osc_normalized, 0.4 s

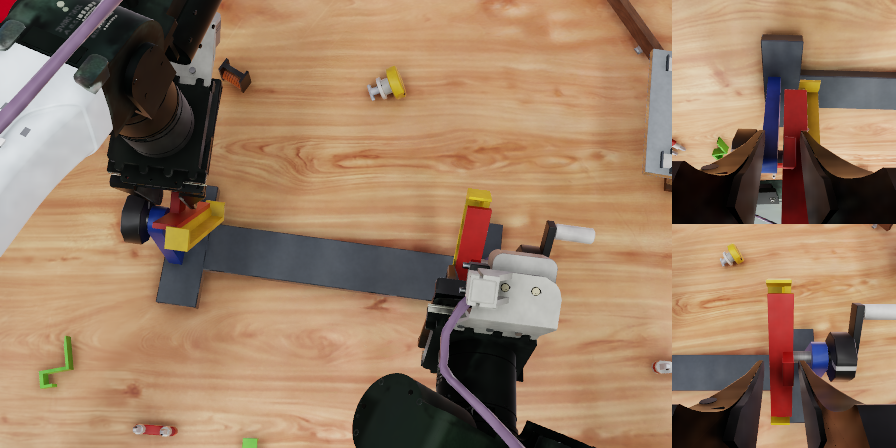R 254 -114 136, 93 -13 -35, -13 -99 1, 28. L 342 150 112, 9 0 -100, -12 -99 -1, 29. Camera 148 -1 755, 24 0 -97, 0 -100 0

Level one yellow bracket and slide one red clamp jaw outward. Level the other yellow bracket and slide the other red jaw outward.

[-0.002, 0.000, -0.002, 0.000, 0.000, 0.000, 0.38, -0.002, -0.004, 0.006, 0.006, 0.000, 0.001, 0.37]
